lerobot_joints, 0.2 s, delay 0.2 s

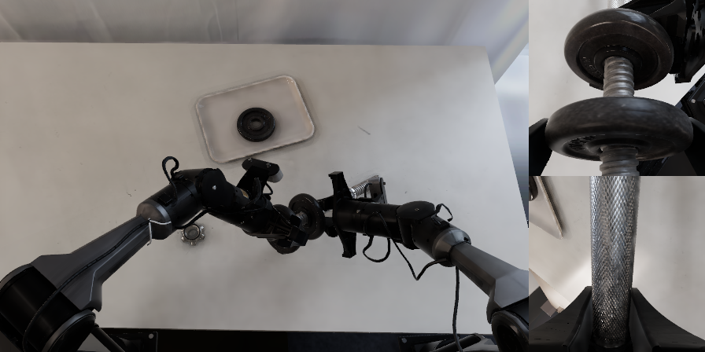R joints 14 89 -35 89 32 8, 272 -70 115, 32 67 -67, -79 -20 -58, 24. L joints -41 90 -59 -42 48 15, 220 -1 164, -4 -57 -82, -47 -71 52, 94. Camera -14 21 930, 41 1 -91, 1 -100 -1
{"right_j1.pos": 13.7, "right_j2.pos": 88.8, "right_j3.pos": -35.1, "right_j4.pos": 89.2, "right_j5.pos": 31.6, "right_j6.pos": 7.9, "right_grip.pos": 25, "left_j1.pos": -40.8, "left_j2.pos": 90.4, "left_j3.pos": -59.4, "left_j4.pos": -41.6, "left_j5.pos": 48.0, "left_j6.pos": 14.8, "left_grip.pos": 95}

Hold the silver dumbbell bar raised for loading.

{"right_j1.pos": 13.7, "right_j2.pos": 88.8, "right_j3.pos": -35.0, "right_j4.pos": 89.1, "right_j5.pos": 31.5, "right_j6.pos": 7.8, "right_grip.pos": 0, "left_j1.pos": -43.1, "left_j2.pos": 99.1, "left_j3.pos": -65.7, "left_j4.pos": -43.2, "left_j5.pos": 44.3, "left_j6.pos": 16.3, "left_grip.pos": 75}
